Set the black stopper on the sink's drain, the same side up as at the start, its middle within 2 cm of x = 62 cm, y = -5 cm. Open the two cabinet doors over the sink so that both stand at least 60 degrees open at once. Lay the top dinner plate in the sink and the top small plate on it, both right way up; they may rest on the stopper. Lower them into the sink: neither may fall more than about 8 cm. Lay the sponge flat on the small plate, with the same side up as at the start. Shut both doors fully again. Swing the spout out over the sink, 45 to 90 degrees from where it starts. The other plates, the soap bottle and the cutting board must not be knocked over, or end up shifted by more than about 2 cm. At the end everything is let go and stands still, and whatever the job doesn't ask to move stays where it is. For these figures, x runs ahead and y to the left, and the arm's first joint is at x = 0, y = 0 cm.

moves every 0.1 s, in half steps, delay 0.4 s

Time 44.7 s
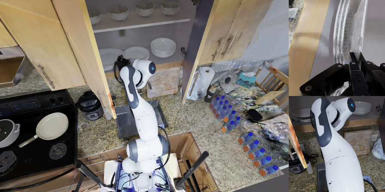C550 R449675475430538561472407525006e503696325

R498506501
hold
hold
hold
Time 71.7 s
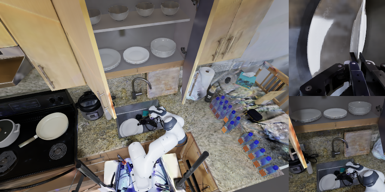C550 R482876456422559481443419485006e556759380

R500494500
R500494500
R498494501
R498496501
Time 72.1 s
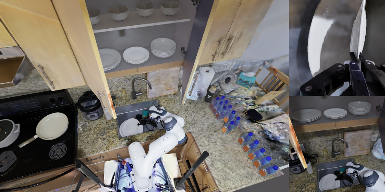C550 R483876456421559481443419486006e556759380

hold
hold
hold
hold
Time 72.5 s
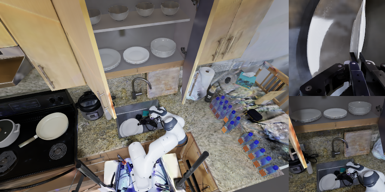C550 R483875456421558481443419486006e557759380

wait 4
R498510497
R496516495
R494522495
R494528495
R494526499500502500518
R494524502502502499518
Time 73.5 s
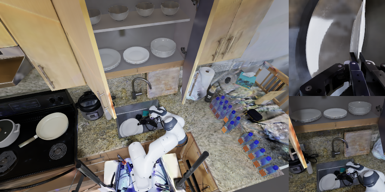C550 R482875456421558481443419486006e556758380

R496542511502502493517
R498562514505502486508
R501580517507500482500
R502588516507498480500
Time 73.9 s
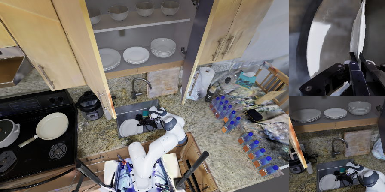C550 R482876454421558480443419487015e556758380

R513570517505498481500
R526552520505498484500
R541526524505498484500
R556508527505500484500
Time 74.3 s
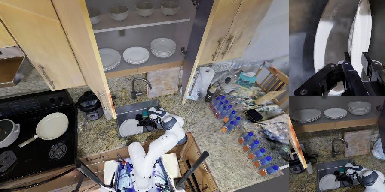C550 R483882455424562482439422486024e555759381

R561478524505500481500e499468488
R563452520505498476500
R557444515506494478500
R546446507506492478500
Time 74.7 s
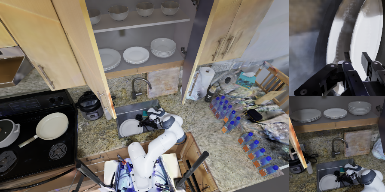C550 R486884457427566483436425485024e554758382

R540462510513480475500
R537478515521470471500
R538490534533454464519
R542498548544442459519
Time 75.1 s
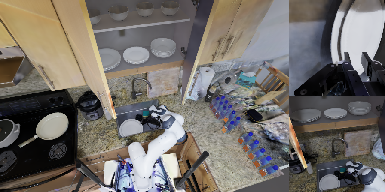C550 R494875461432572486431431481024e553751381

R545506569552430453532
R546512583555424450523
R546520596553418451531e455496547
R549528606552414453523e459512552
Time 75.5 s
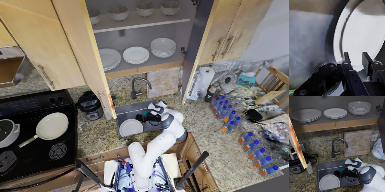C550 R499871464445582485427444460035e550744381

R548540615544416459529
R544550620536418462520
R536562626527422469512
R527572630522426473500
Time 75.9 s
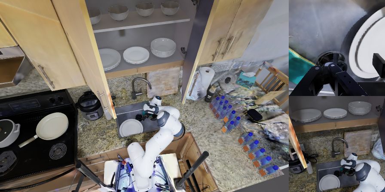C550 R503870475471595491442475423069e544741385

R519576617514444479500
R513576599508460484500
R511562570504476492500
R512548549504486495500e493566530
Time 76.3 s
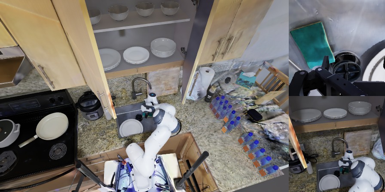C550 R509874489490599498474496403089e538744392

R514538535504492495500
R512530526502494496500
R507526522503494498500
R503524520503496498500
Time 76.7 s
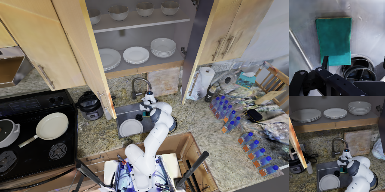C550 R509879498494600499489498401089e534751399

R501522517
R497518512
R497510510
R499502506
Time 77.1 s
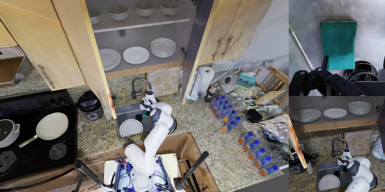C550 R511881499496600500491499400089e534754400

R501496502
R502494499
R502494496
R502496496
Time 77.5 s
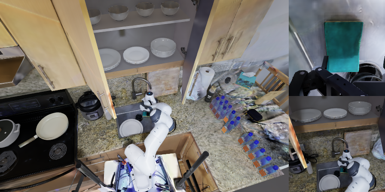C550 R510884501496600500491500400089e534757401

R501496494
R501496494
R501496494
R501496494
R501496494
R501496494
R501496494
R501498494
R501498494
R502500496
R503500498
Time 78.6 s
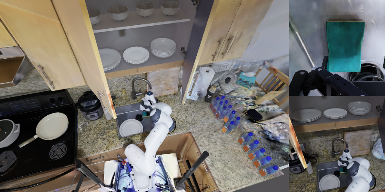C550 R510883502496600501491500400089e534757401

hold
hold
hold
hold
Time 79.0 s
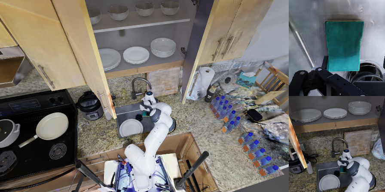C550 R510883501496600500492500400089e534756401

hold
R497518510499500498500
R497534520499500496500
R496556528500502493500
R495572536500502493500
R494578538
R496578534
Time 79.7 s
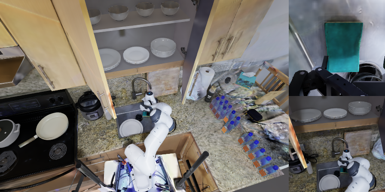C550 R511884501497600500491500400089e534757401

R499568528
R502556526
R503540523
R501528524
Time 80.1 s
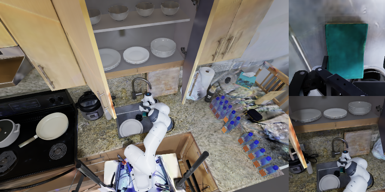C550 R510891502500600499491499400089e531761404

R500522523504498499460
R499520521504498499460
R499520521504498499460
R498522517503498500463
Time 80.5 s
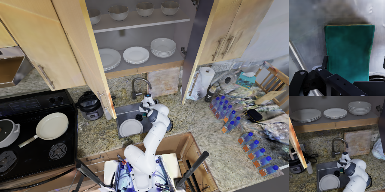C550 R510896502500600498490498401089e530766405

R497522512503500500472
R496522508501500502475
R494508505501500502475
R490492500501500502475
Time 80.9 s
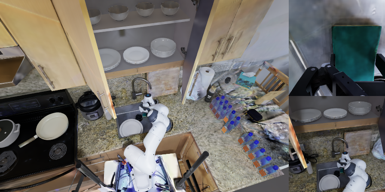C550 R511895504500600499490499400066e530766406

R486472495
R481454489
R482446486
R485440481e521452479
R491452479e523460480
R497466477
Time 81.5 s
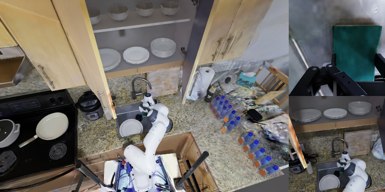C550 R509894505500600500490500400066e530765406

R501478479
R500484480
R499484483
R500484487
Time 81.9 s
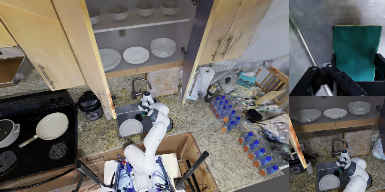C550 R508889505500600501490501400066e530762405

R501488492
R502492496
hold
hold
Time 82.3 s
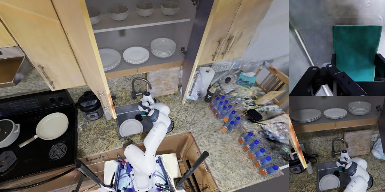C550 R508888503499600500490500400066e531761404

hold
R500504503
R500504503
R500504503
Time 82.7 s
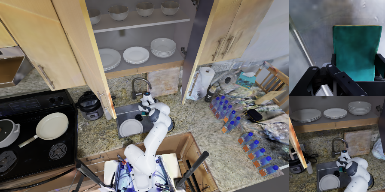C550 R508886502500600500490500400066e532760403

R500504503
R500504503
R500504503
R500504503
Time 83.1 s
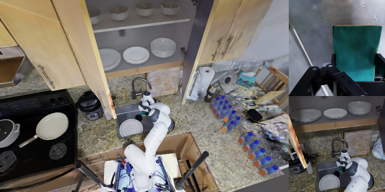C550 R508887502500600499490499400066e532760403

R500504503
R500504503
R500504503
R500504503
hold
hold
R501500504
R501500504
R501500504
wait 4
R485494484500502500490
R469488466500506500490
R439480431500514500490
R418468399502518499490
R398462364502524499490
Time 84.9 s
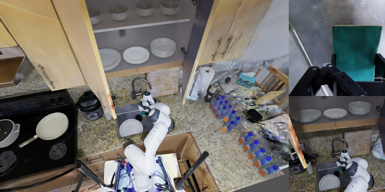C550 R508887502500600500490499401066e532760403

R391460339500528497490
R389462320499530498490e493384455
R392466310498530497490e486390455
R399468316499530498490
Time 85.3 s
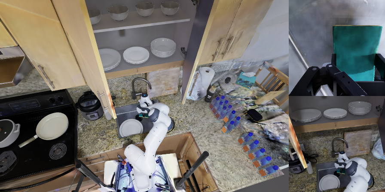C550 R496887495498600500481500402066e531755402

R406472325500530497490
R427480352500526497490
R445490379499522496490
R471510416501514494490e476472495
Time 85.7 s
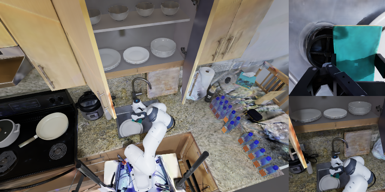C550 R476885473498600500467499406066e528744400

R491530446502510496490e486498505
R506538468500506497490
R509542478
R506538485
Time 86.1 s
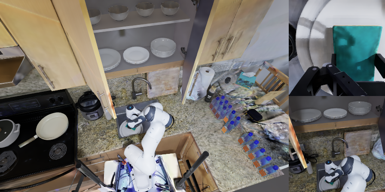C550 R463885455499600499456499410066e525739399

R501532492
R498522494
R500516493
R500516493
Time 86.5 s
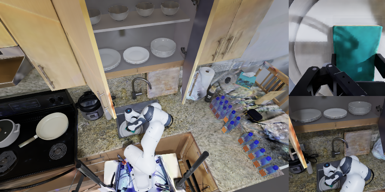C550 R464890452501600500455500411066e523740400

R500516493
R500516493
R500516493
R500516493
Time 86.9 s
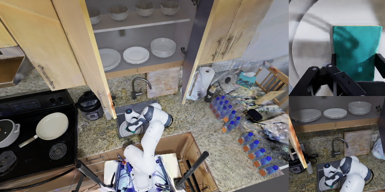C550 R464891452501600500455500411066e523741400

R500516493
R499508496501500502521
R499500498500500500521
R499500498500500500521
R500500497500500500514
R501478494498500501505
R501456492
R509420488
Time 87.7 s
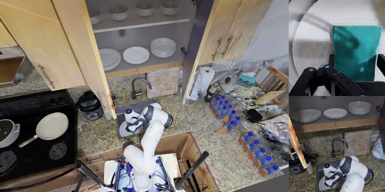C550 R463891452501600501455501411081e523741401

R524390482497502500500
R562368462493504498500
R596360444491506495500e539380377
R633366420487508493500e543378353
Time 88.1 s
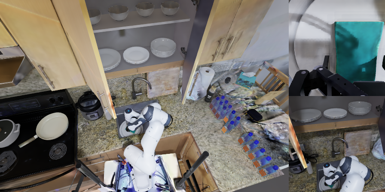C550 R461888454499600501454501411087e524738398

R655376403484512492500
R667390389481514495500
R668400384481516495500
R663404377482516496494
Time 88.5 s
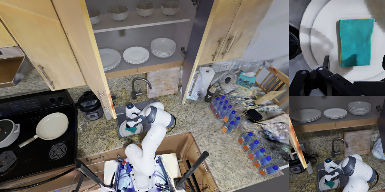C550 R469868455498600500450499414087e529727386

R653408375484516495494
R638406371484516495489
R592438394486510495494e481460371
R581434395488510497500
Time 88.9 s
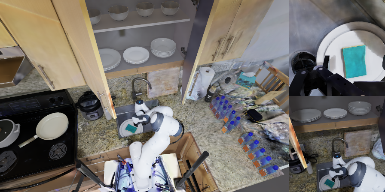C550 R496849444496600494440493420083e535714360

R565416394488512501496
R563386388491516505495
R549360389496516508491
R533346392503516510495
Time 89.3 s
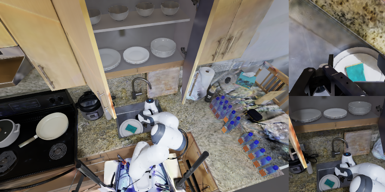C550 R513837434499600491434493425074e534708339

R508338393507514512492
R491336396509512511500
R473336400513512510492e479576342
R465336406513512507500e472570365
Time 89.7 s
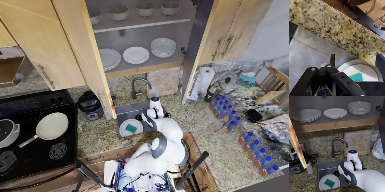C550 R525817421502599488426493433064e534710317

R456336410513512507493
R451340414513512507500
R442342418516512508493
R437344422516512508500
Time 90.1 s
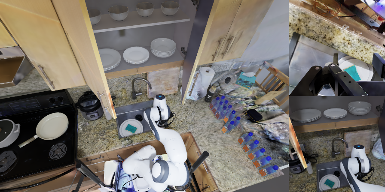C550 R525789410498600496422496437056e532719294

R430346425519512508493
R425350429519512508500
R418352432520512510493
R413356436521512511500
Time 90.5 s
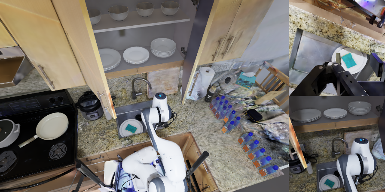C550 R519762400496600507418501443048e529728282

R405358439525512513492
R399362441528512514500e450504471
R392368445532512516494e447508467
R384372448535512516500
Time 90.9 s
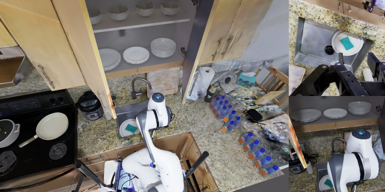C550 R506733390491596526414506449040e526733275

R376378457540514520500
R366382464545514523500
R358390470550514525500
R354396474552514528500
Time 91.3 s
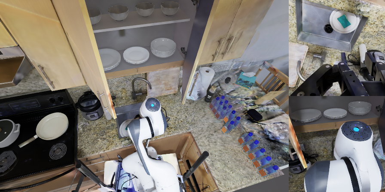C550 R493713382486589543411508455034e522736271

R349408480555514529500
R345418485556516530500
R356442497549514528500
R369462510544514524500
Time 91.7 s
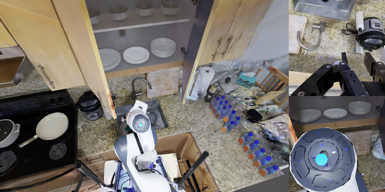C550 R473691375479570568407508463034e516741266

R401488526529512518500
R427504536519510511500e462516486
R459518539508506507500e478504494
R478522537
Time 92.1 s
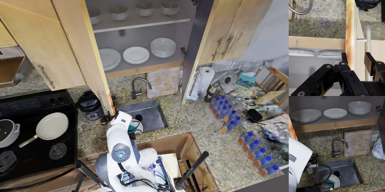C550 R450675369474542587405503470034e509747261

R493524533
R496526531
R496526528494502499500
R496528528494502499500
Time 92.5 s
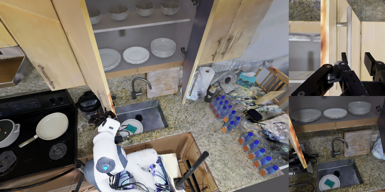C550 R441672369475532592404501473034e504750258

R497524525
R496516518
R495506509
R494500502
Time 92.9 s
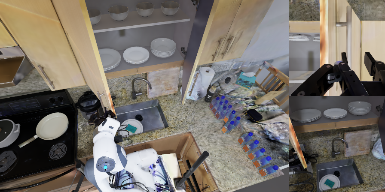C550 R441674371475532591403500474034e504751258

R494498499
R497496500
R497496500
R500496500
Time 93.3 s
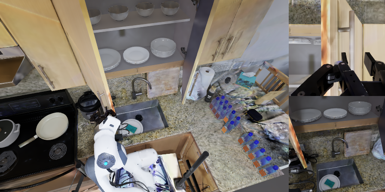C550 R441676373476534591403500474034e504751258

R500496500
R500496500
R499496498
hold
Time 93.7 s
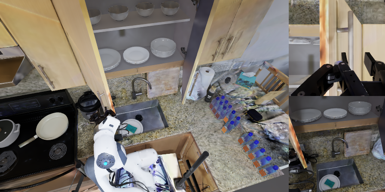C550 R440676373476534591403500474034e504751258

hold
hold
hold
hold
